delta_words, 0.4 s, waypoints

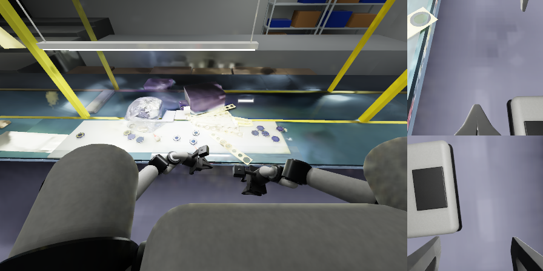R 170 597 273, -42 91 5, 13 0 99, 53. L 28 587 364, 85 53 -1, -1 1 -100, 0. Base. Camera 684, 0 72 70, 100 1 0

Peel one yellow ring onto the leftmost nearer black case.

R right 0 tipaway 0 open 1 L right 0 tipaway 0 B520500499
